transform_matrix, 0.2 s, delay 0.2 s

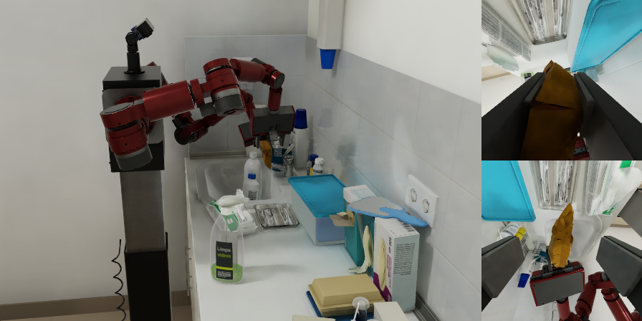R 469 -97 310, 1 43 -90, -100 -5 -4, 78. L 483 8 239, 18 -81 -56, 96 3 27, 23. Camera 138 -1767 859, 13 93 -34, 99 -13 0
right matrix: 0.062 -0.998 0.011 0.469 -0.900 -0.051 0.432 -0.097 -0.431 -0.037 -0.902 0.310; gripper: 0.078
left matrix: 0.198 0.963 0.182 0.483 0.587 0.032 -0.809 0.008 -0.785 0.267 -0.559 0.239; gripper: 0.023

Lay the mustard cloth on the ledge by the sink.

right matrix: -0.073 -0.989 0.131 0.444 -0.598 0.149 0.788 -0.121 -0.798 -0.020 -0.602 0.331
left matrix: 0.413 0.875 0.254 0.504 0.712 -0.136 -0.689 0.068 -0.568 0.465 -0.679 0.284; gripper: 0.000
